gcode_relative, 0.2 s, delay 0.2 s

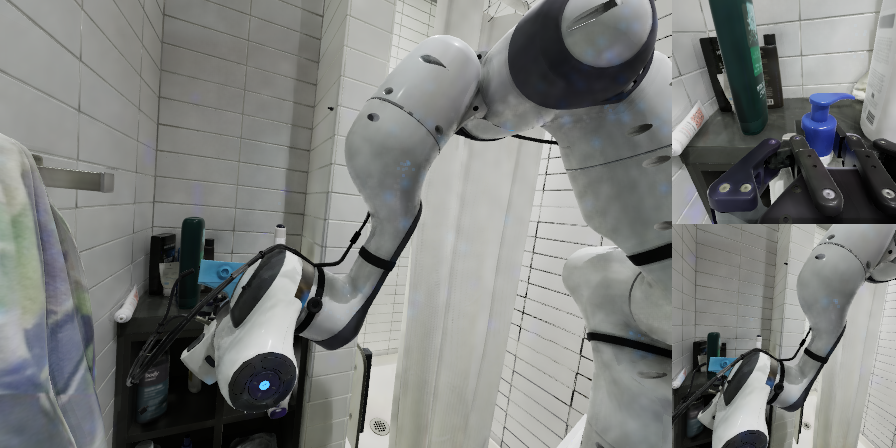R 553 406 354, 99 -9 -10, -10 -99 -10, 31. Camera -23 520 583, 84 -54 -7, -53 -84 10

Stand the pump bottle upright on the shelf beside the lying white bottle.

G91 G1 X0.6 Y-5.1 Z-25.6 A-0.4 B-0.2 C3.3 S0.1
